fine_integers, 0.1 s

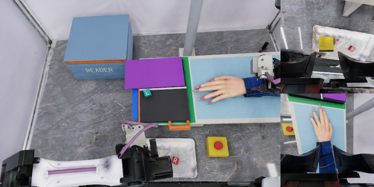R 343 -288 223, 26 67 -70, 95 -3 32, 47. L 99 83 77, 49 9 -87, 19 -98 0, 80. Camera -4 4 835, 43 11 -89, 6 -99 -10
34315,-28781,22289,-17932,-19704,-10450,4667,9936,8328,7717,-29762,-2824,-7880,7992

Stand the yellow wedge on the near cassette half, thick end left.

34315,-28781,22289,-17932,-19704,-10450,8111,10232,8039,5777,-29953,-2800,-8043,8089
